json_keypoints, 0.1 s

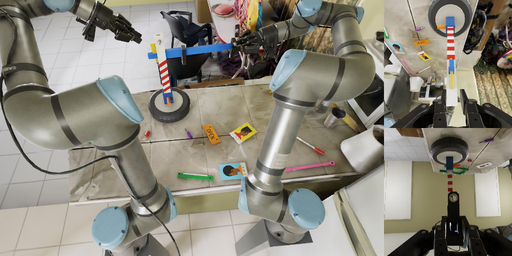R 656 -190 341, -8 97 -24, -100 -8 0, 30. L 623 202 439, 6 -73 -68, 100 9 -1, 27. Camera -155 49 945, 56 -3 -83, -9 -100 -3
{"right": {"points": [665.2, -306.2, 370.6, 680.8, -188.2, 341.3, 630.8, -192.2, 341.4]}, "left": {"points": [616.5, 289.8, 520.1, 646.7, 204.0, 438.4, 600.2, 200.0, 438.7]}}

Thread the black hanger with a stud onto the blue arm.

{"right": {"points": [664.6, -303.6, 371.5, 665.3, -186.8, 342.3, 645.3, -188.4, 342.3]}, "left": {"points": [616.6, 289.8, 520.0, 646.5, 204.0, 438.3, 600.5, 200.0, 438.6]}}
